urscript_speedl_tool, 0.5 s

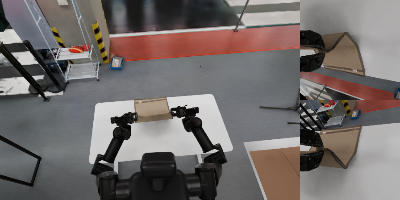R 161 1220 714, -41 79 46, 11 55 -83, 9. L -125 1221 678, 34 76 55, -11 -55 83, 9. Camera 1392, -1 82 57, 100 1 0

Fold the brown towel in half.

speedl(in_tool([0.036, -0.012, 0.098, -0.08, 0.00, 0.03]), a=5) # right
rq_move(255) # right
speedl(in_tool([0.042, 0.012, 0.093, 0.10, -0.01, -0.03]), a=5) # left
rq_move(255) # left
